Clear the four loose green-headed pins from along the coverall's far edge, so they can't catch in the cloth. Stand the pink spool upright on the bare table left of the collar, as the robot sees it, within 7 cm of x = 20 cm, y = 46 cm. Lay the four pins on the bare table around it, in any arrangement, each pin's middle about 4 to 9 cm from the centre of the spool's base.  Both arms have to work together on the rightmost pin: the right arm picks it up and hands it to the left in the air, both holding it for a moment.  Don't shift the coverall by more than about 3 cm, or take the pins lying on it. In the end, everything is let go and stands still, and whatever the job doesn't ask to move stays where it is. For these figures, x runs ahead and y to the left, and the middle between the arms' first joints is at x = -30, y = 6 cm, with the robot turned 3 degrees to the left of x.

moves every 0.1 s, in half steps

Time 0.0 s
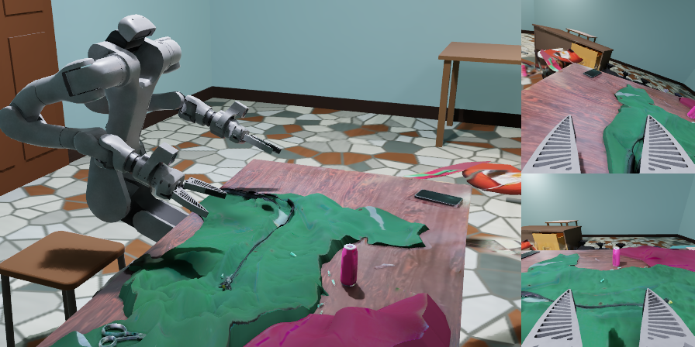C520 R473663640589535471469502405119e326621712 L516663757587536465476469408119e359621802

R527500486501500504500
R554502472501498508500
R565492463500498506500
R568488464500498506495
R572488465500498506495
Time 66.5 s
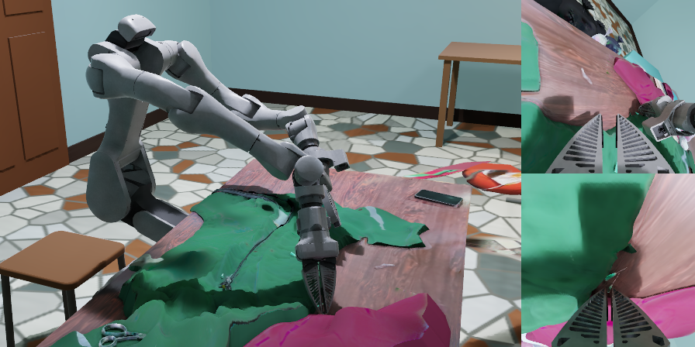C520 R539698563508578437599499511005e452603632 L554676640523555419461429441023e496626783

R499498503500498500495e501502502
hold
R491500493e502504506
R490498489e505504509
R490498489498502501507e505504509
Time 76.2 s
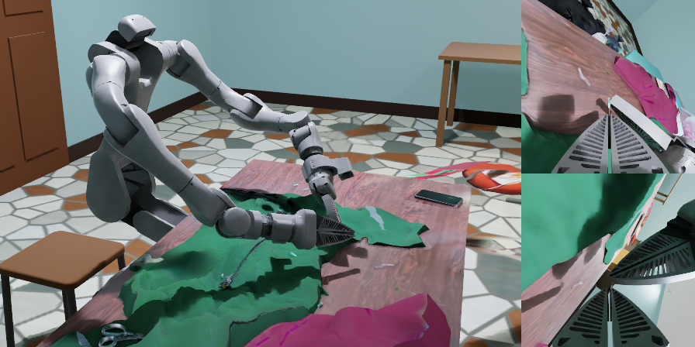C520 R564679629592524531503417556003e416608609 L556680634522555419461429441000e497624776

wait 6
R500500500500500500514
R500500500500500500512
R500500500501500502507
hold
hold
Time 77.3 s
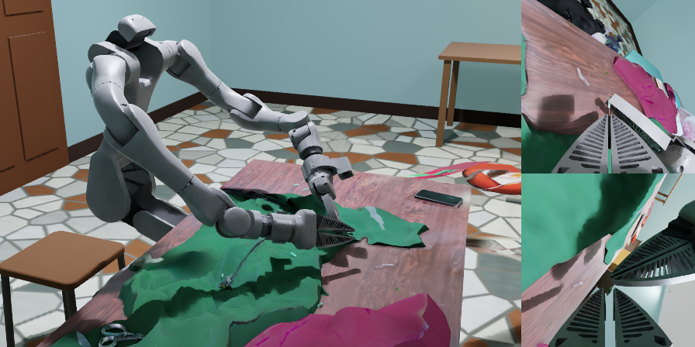C520 R564679629592525531504417556014e416608609 L556680633522555419461429441000e497624776

hold
R495498498502500499508 L500502504
R490498495500500500508 L496502506
R488498496 L494502507
R488498496 L495504508
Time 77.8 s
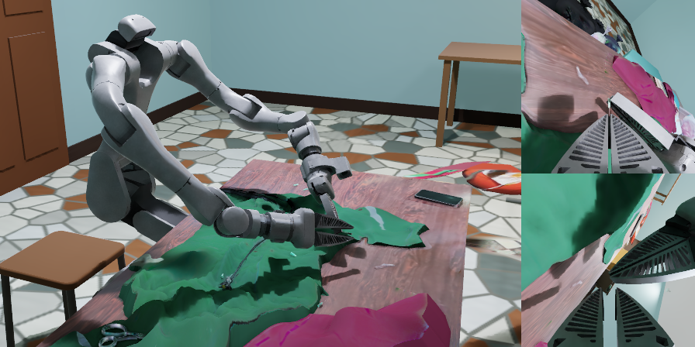C520 R563678629592524531503417555021e414608608 L555679634522554419461429442000e497624777

R487502494 L496504508
R489502493 L496504508
R491502493 L498502507
R494502496 L502502506
R497502497 L503502503
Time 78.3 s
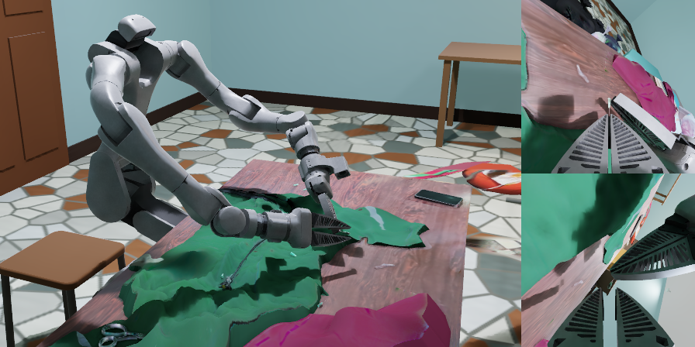C520 R561678628592524532503417555021e413607607 L554680635522554419461429442000e496625779

R499502496 L503502503
R499504496 L503502503
R499504496 L503502503
R499502496 L503502503
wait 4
R494496489498504507500 L500496530504500499500
R485494478497508516500 L501492559508500497500
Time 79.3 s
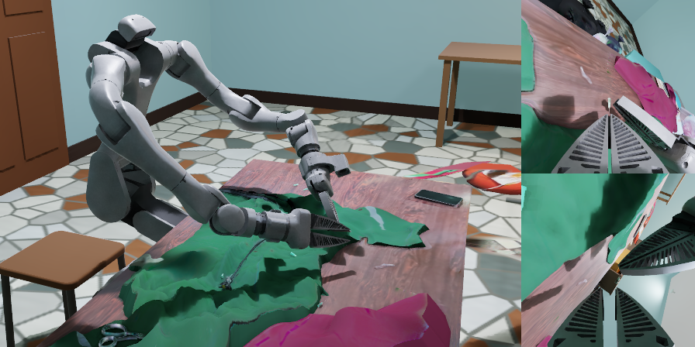C520 R560679626591529529508418557021e411605607 L555679639523556420461430440000e496626781

R483484476498508518500 L497494573508502497500
R489484487500504511500 L495500551506502498500
R490484489500504511500 L495502551508500497500
R484492485498506518500 L493496562508502497500
R484484480498508518500 L495494574508502497500
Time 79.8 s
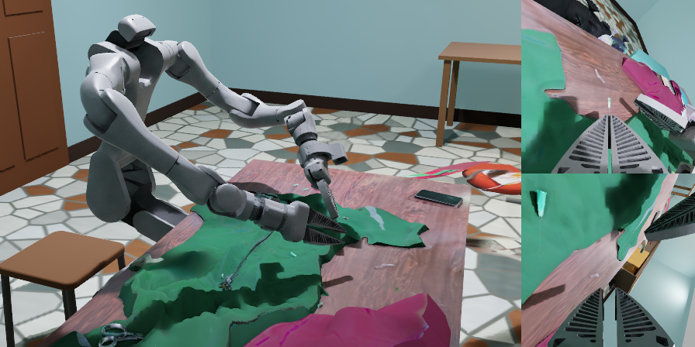C520 R556677620588542522523422558021e406598604 L555676654524559423460434437000e494626793

R490484489500504511500 L497500550506500498500
R489490487500504511500 L495502551508500497500
R487496481499508515500 L494496564508502497500
R486492480498510518500 L498494575507502495500
R490492491500506513500 L497502550506502498500e487504528
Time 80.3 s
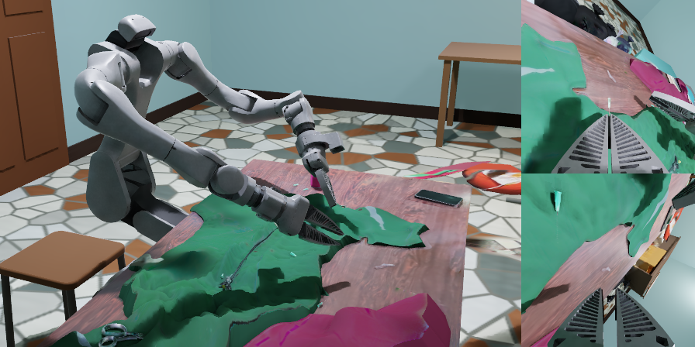C520 R553675614583553514537427558021e404594603 L555674669526562426458438433000e492625804

R492494490500506511500 L495502551508502497500e486502526
R489500481499508515500 L490498559508502497500
R490498478498510518500 L493496573509502497500
R496496489500506511500 L495502551508502499500
R497494492499506509500 L497500550508500497500
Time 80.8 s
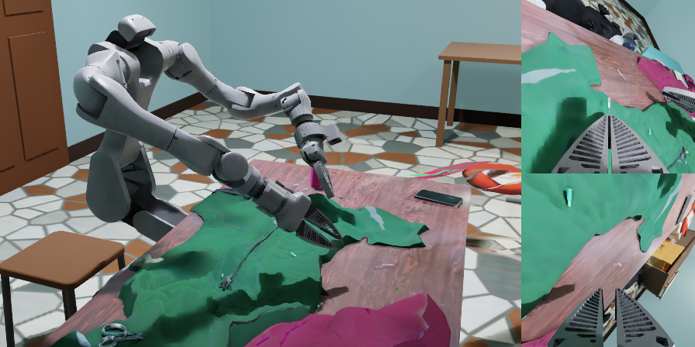C520 R551676608577563507549434556021e404591603 L555673682527566430457443430000e489624812

R494500483497508514500 L497494563508500497500
R496498478495510517500 L496496576508502497500
R500494489497506510500 L495502551506502498500
R501492491498506507500 L495500549506502498500
R498498482498510511500 L492494560508502497500e488464543
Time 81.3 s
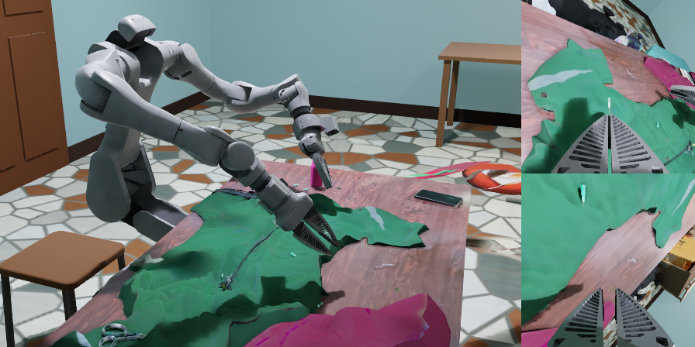C520 R548678602569572498562443554021e407588603 L555671697529568433456447428000e485619821

R499494475495512515500 L495494574509502497500e484456549
R505490485496508508500 L500498551506500498500
R506490487496508506496 L497498550506502498500
R498498477495512510500 L492494560508502499500
R499496475494512513500 L495494574509502497500
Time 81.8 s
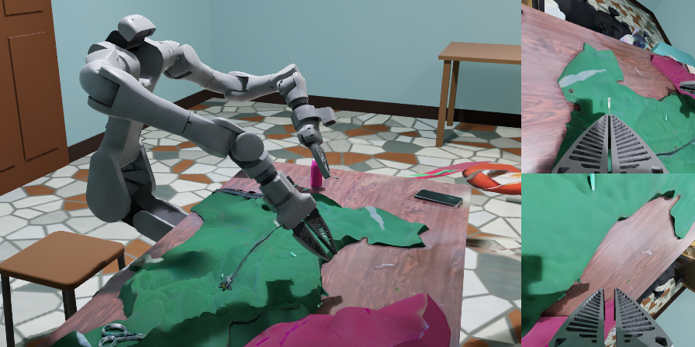C520 R546678595560579488573453550017e412586604 L555668712530571437455452425000e481611831

R503492486496508508500 L497500550508502497500
R505492485496508508500 L493504550506502500500
R501496478495512510500 L493496562506502500500
R501496474493512511500 L493496575510502498500
R502496489496508508500 L490504548508502499500
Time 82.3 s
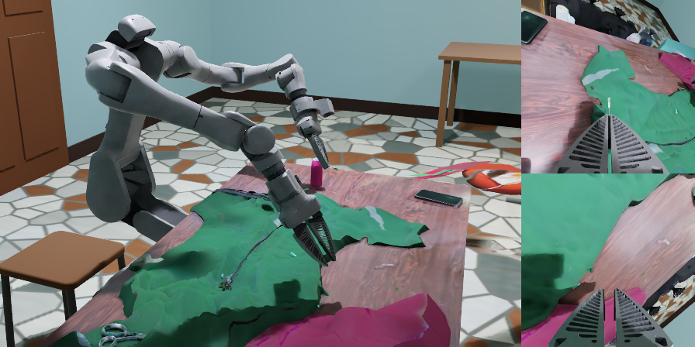C520 R544679588550584478581463545017e418584605 L556666727532574441454458422000e476604838

R502496489496508508500 L492502548506502498500
R499498481493512509500 L492496560506502498500
R499498475491514512500 L492502577510502498500
R502500489496508508500 L491510552509502501500
R503504490496508506500e523510511 L492510554509502501500e481496511
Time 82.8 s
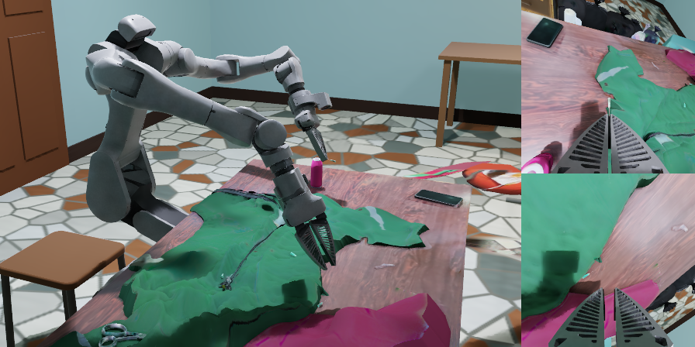C520 R543678582542585469587472540017e424583607 L556664739533576444452462421000e470597843

R496508484493512509500e530514512 L494498564508502499500e474498516
R494512477491514512500 L491502574508502499500
R498508488495508508500 L488514549507502502500
R500510496494508507495 L488518549508500504500
R498514490493512509495 L496510563506500500500
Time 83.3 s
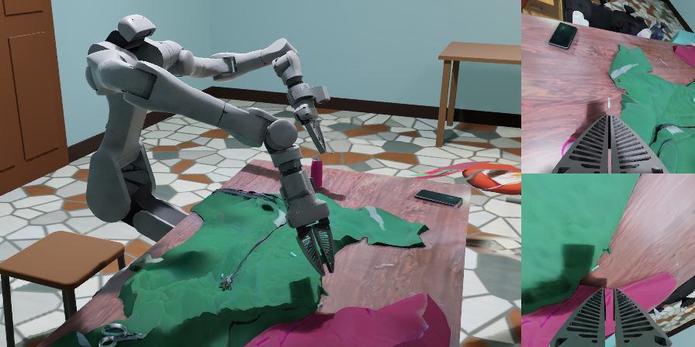C520 R542680575530585458593483532013e432585611 L556661756535578449451468418000e464596846

R498516488491514512500 L496510576508502499500
R501512497494508507500 L487520545505502502500e482488509
R503518501494508507500 L491518544505502502500e482482509
R498526494493512509500 L497524563509502501500
R499532496491514510500 L497526573509502501500
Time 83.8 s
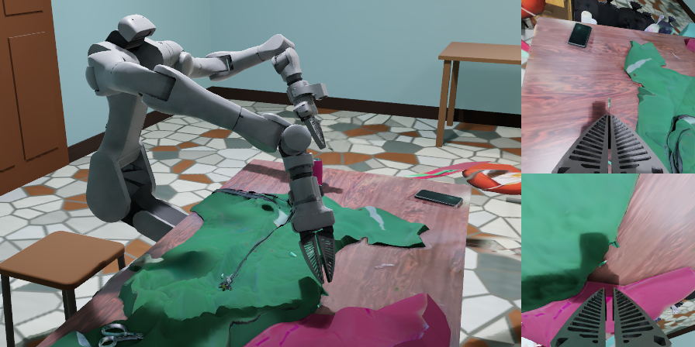C520 R540683571519583448597492522011e441589617 L557664771536581453450474417000e459596849

R501524504494508507500 L494518543e482492509
R503528508494508507500 L492530541505500502500
R499534503492510507500 L500540558510500498500
R500542506491512510500 L497544561508502499500
R501532508494508507500 L492532535e482480509
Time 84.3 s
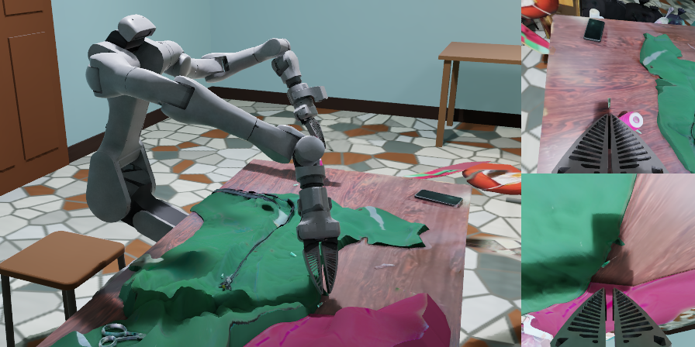C520 R540688568508579439599500513011e450597627 L559669784538582458450480416000e455597850

R502530518 L487548517505500502500e488476507
R499530515e505506509 L492572518511500500500
R502530510 L491582522511502500500
R507514508 L496548512
R502512510 L493548498504500499500
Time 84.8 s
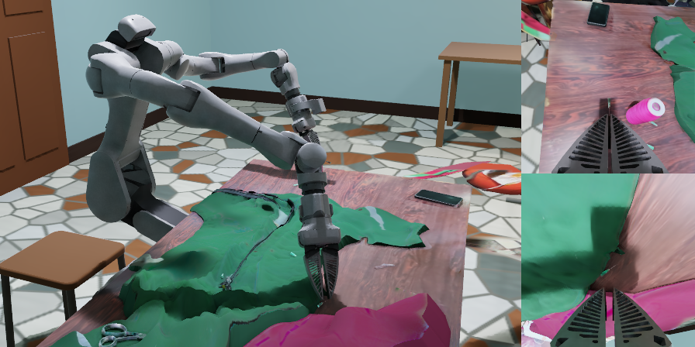C520 R541692569507578438599500512011e452600630 L558683788538584463449485415000e453596851

R500512511 L495564493506500498500
R500510511 L493578492508500499500e505506496
R501510508 L499544496e506498498
R501510508 L497526499
R500506506 L497526499
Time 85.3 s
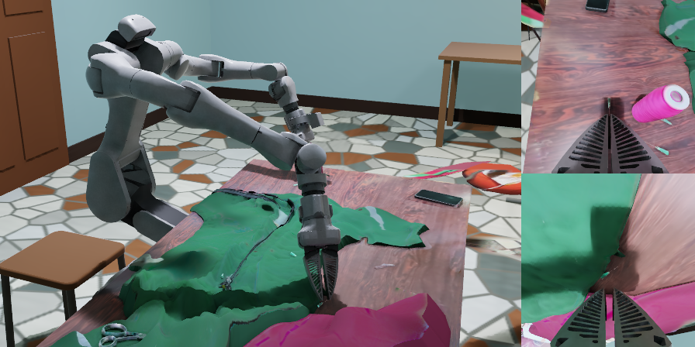C520 R540693569507579439599500513011e452600630 L557695787539585466449490415000e454598851

R500504506e502490499 L498520501500502500516
R501502504 L500508500498502501516
R507492502 L498504501500500500510
R502496499
hold
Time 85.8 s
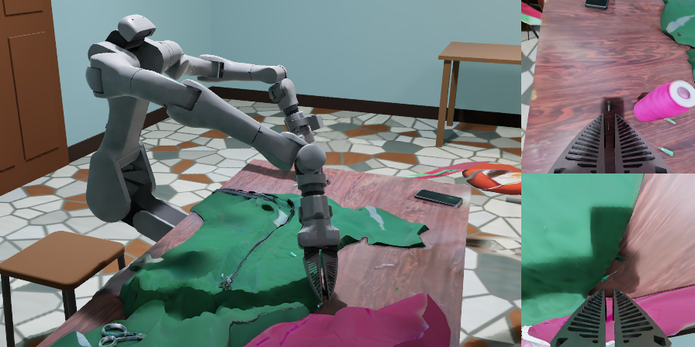C520 R540694570508579440599501513011e452599630 L557697787540585466449490415014e453598851

hold
hold
L487476511499500496500
L479448523497498491500
L464460524497498492500
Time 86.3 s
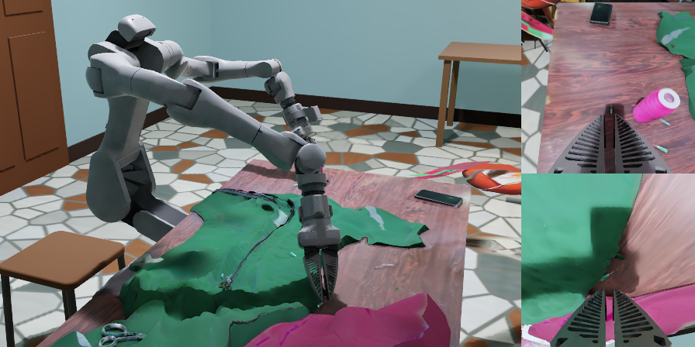C520 R540694570508579440599501513011e452599630 L557688790545582465449491414014e446600853

L462468525496498489500
L472454527494496483500
L473458525494496483500e410508516
L479456523493496481518e412500511
L482454526493496481518
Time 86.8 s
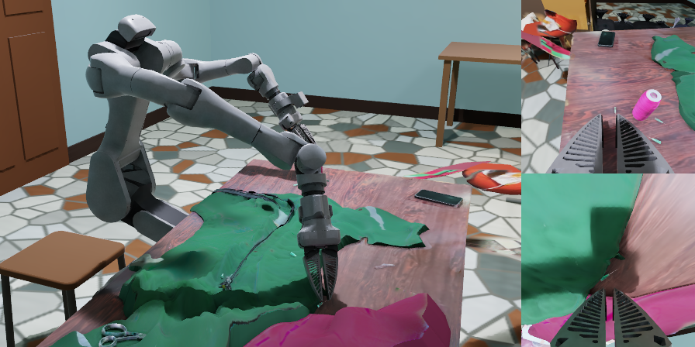C520 R540694570508579439599501513011e452599630 L552674797559572463450496413026e426604857

L484456525493496481511
L490474514496498489500
L493478511497498491518
L498470511498498488517
Re504488500 L498472511497498491509
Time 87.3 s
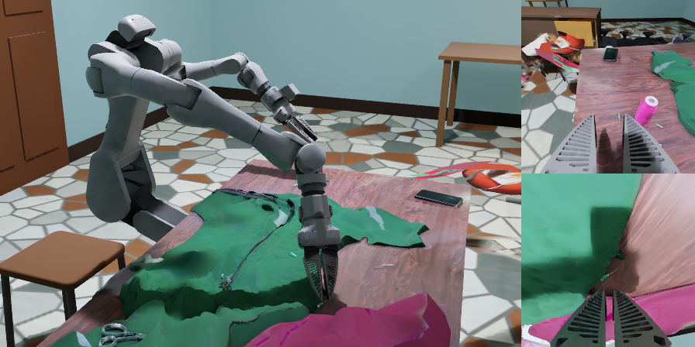C520 R540694570508579439599501513011e452599630 L551667800567564462452498412047e414606856

Re504488500 L497478510497500492500
R509492501 L499480509497500492500
L500484506498498494500
R497504499 L500486506
R496504501 L500488504500500496500
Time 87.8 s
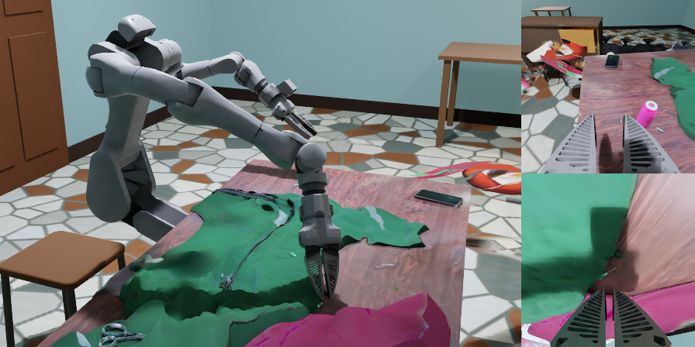C520 R541693570508579439599500513011e453597631 L550662802570560461452499412048e410606856

R496504500 L500490504499500496500
R498502501 L500488504498500494500
L501488504
L501492502
L500496500
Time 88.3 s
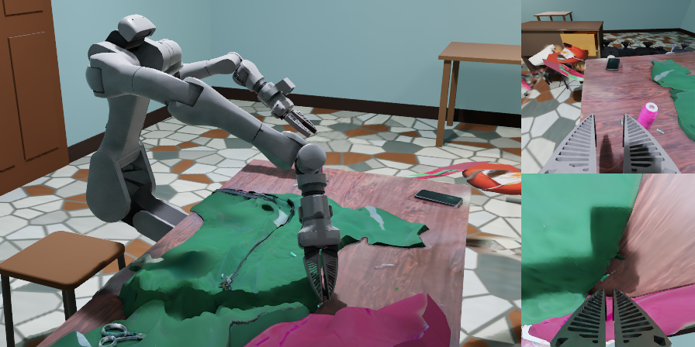C520 R540694570507579439599501513011e453598631 L550660803572558461452499412048e407607855

hold
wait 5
R500510500
R500518500
R493520505501500502505
R490514508503500501505
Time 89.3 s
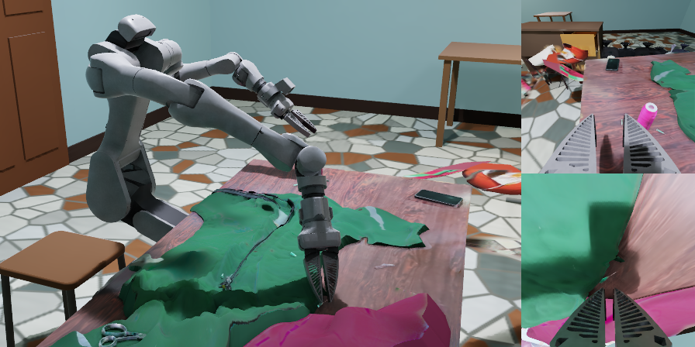C520 R540696570508579440599501513014e453598631 L550660803572558461452500412048e407607855

R489508506502500499508
R490498502499502498506
R487498500498502501505
R485498501
R489498498
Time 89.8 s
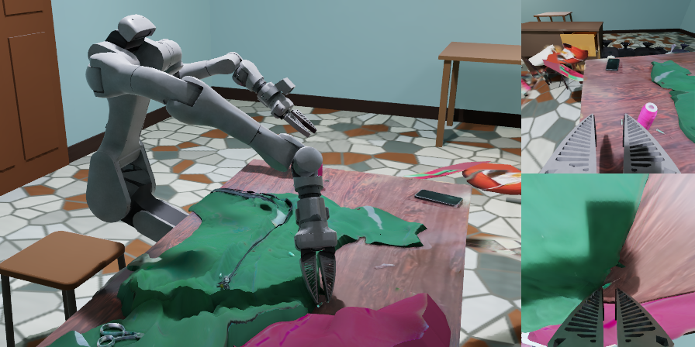C520 R539696572508580440599500514020e452596629 L550660803572558461452500412048e407607855

R492502495
R495508493
R496508495
R497510499
R496512501
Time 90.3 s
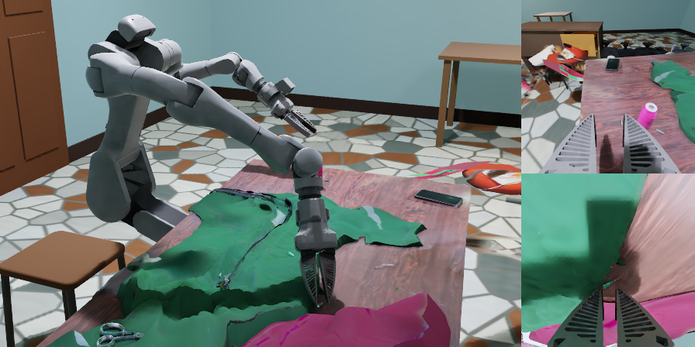C520 R539697571508579439599500513021e452597630 L550660803572558461452500412048e407607855

R496510501
R497508503
R497506503
R497506503
R497506503
R499506503
R499504503
R499504503e502492499
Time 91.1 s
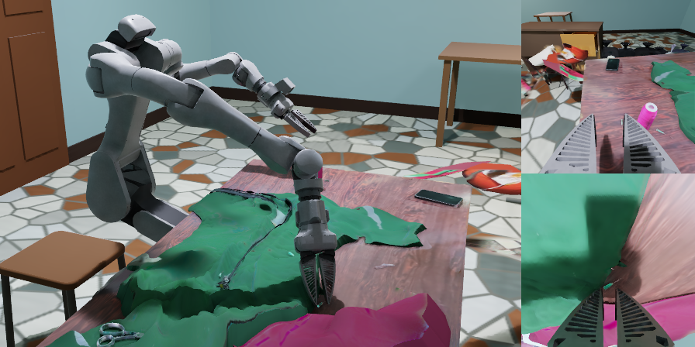C520 R539698571508579439599500513021e452598630 L550660803572558461452500412048e407607855

R499504503
hold
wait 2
R501498504
R503498503
R509498501
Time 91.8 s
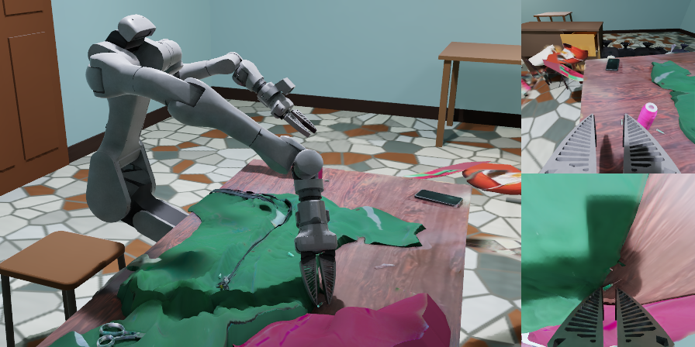C520 R539698571508579439599501513021e453597630 L550660803572558461452500412048e407607855

R510500498
R506500500
R506500500502500499495
R510500498502500499495
R508500497
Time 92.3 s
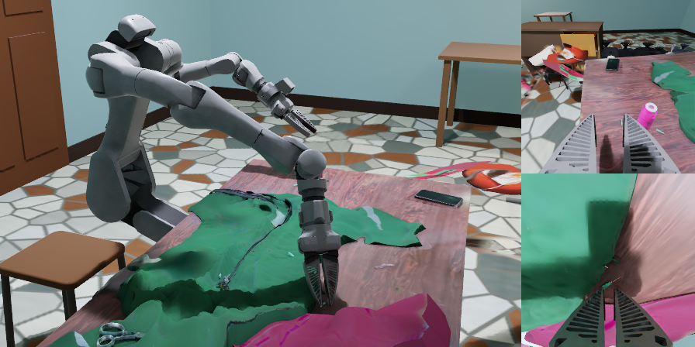C520 R541698571507580440599501513016e454600633 L550660803572558461452500412048e407607855

R504502500
hold
hold
hold
hold
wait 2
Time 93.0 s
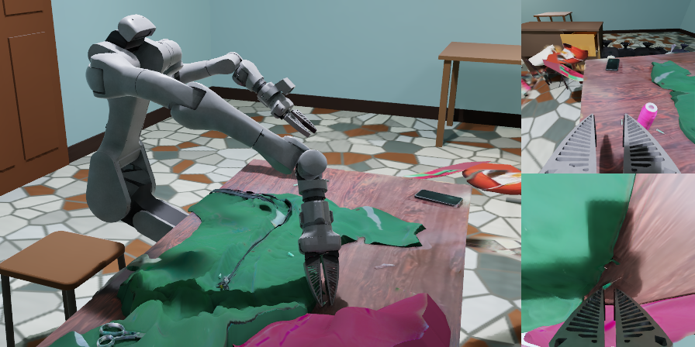C520 R541698571507580440599501513016e454601633 L550660803572558461452500412048e407607855

R498498501
R492498501
R490498502498500501505
R489498500498500501505
R492498503
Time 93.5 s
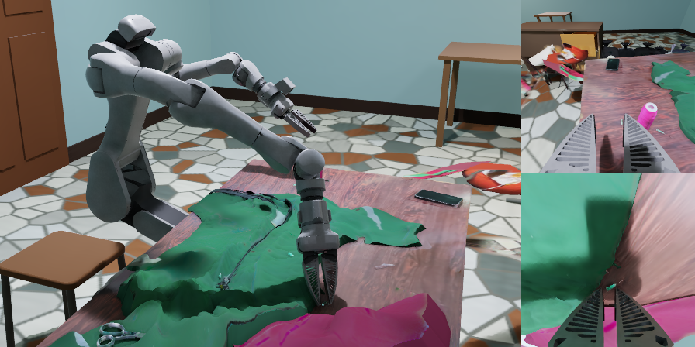C520 R540698572508580440599500514019e453598632 L550660803572558461452500412048e407607855

R495498504
R494498502
R496500500
R495500498
R494502496
R494504496
R494502496498502501495
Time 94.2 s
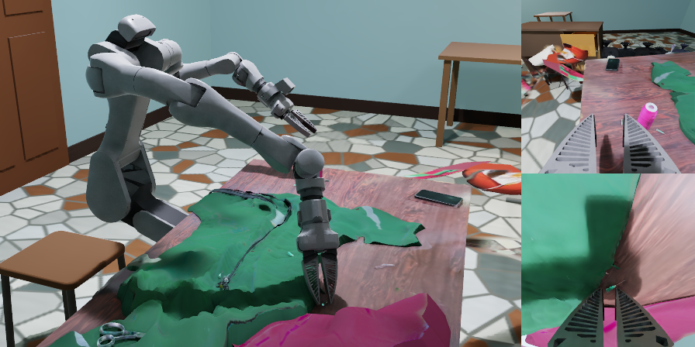C520 R540698573508580440599500514019e453598631 L550660803572558461452500412048e407607855

R494502496498502501495
R494502496500500500494
R497502497500500500495
R499502496500500500495
R499502498500500500495
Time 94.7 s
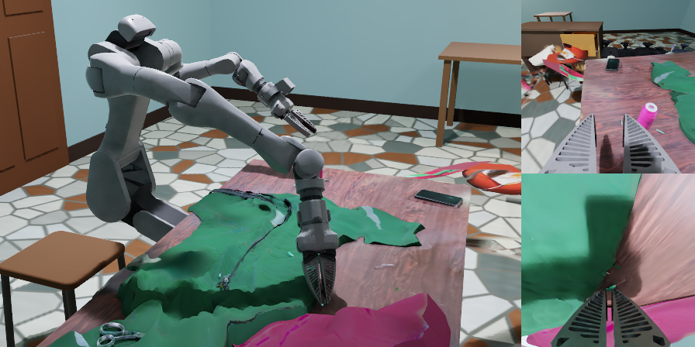C520 R540698573508580440599500513008e453598631 L550660803572558461452500412048e407607855

R497502499498500501495
R497502499498500501495
R497500499500500500495
R497500499500500500507
hold
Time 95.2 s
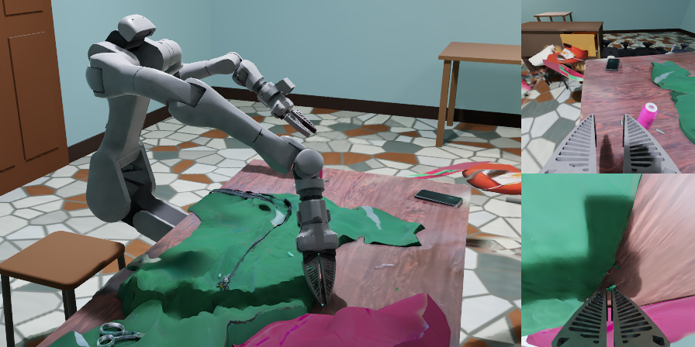C520 R540698573508580440599500513007e453598631 L550660803572558461452500412048e407607855

hold
hold
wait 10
R497496499
R497492499
R499494496501490502500
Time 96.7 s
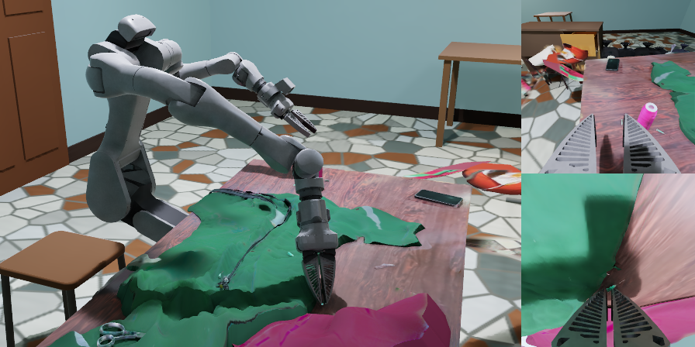C520 R540698574509580440599500515007e452596630 L550660803572558461452500412048e407607855

R499494492503480503500
R500494489503474501500
R498494490503472501500
R497494492503474501500
R497494492503474501500
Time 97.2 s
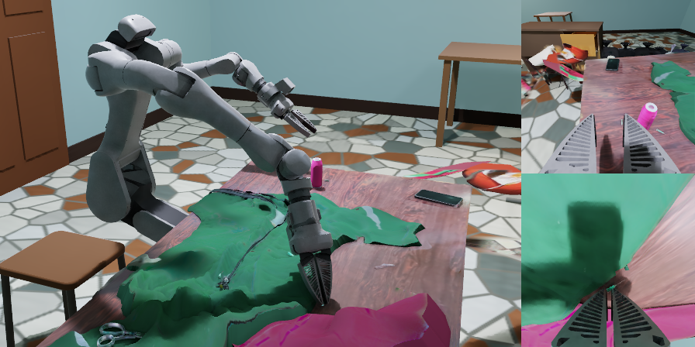C520 R540698573520581445594501534007e446589622 L550660803572558461452500412048e407607855

R499494492500474500500
R499494492500474500500
R499494492499474498500
R499494492499474498500
R499494492497474499500
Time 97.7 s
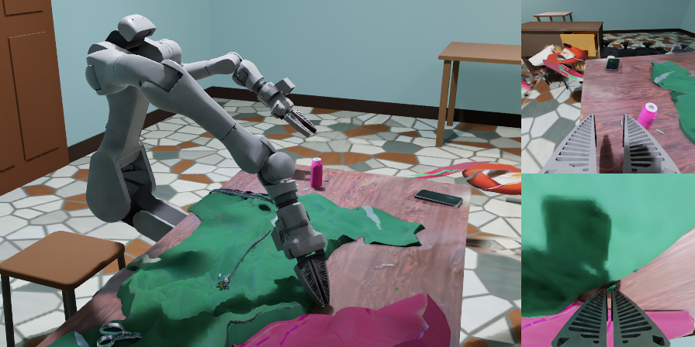C520 R540698572533581452583500556007e439583615 L550660803572558461452500412048e407607855

R499494492497474499500
R502494493497474497500
R502492493495474498500
R500492494497484499514
R500494494499496498508e487504494
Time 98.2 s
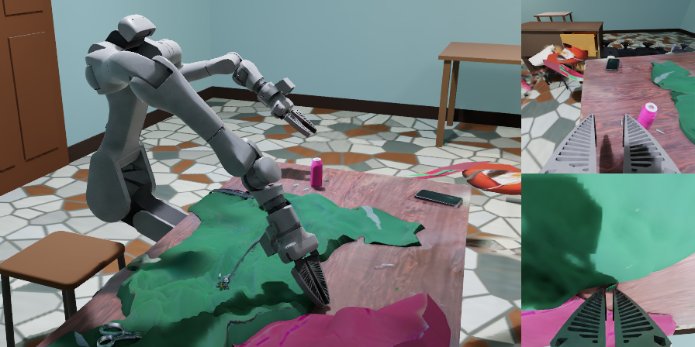C520 R540698571543580458569500572014e433579611 L550660803572558461452500412048e407607855

R500494496e492506496
hold
R502496495
R504494494
R505496496
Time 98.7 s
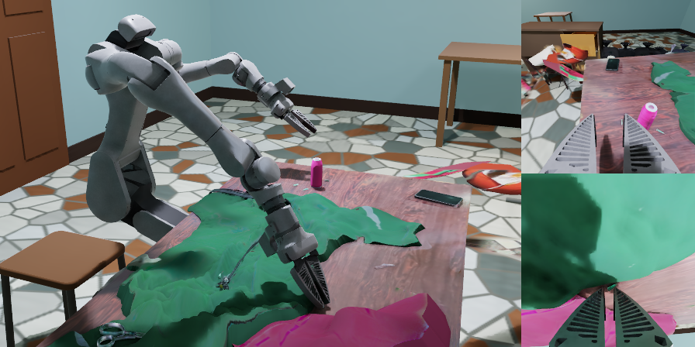C520 R540698571544580458569500572015e432580611 L550660803572558461452500412048e407607855

R502498499501512502500
R502498499503526503500
R501500504503530503500
R499504503503530503500
R499504503503530501500
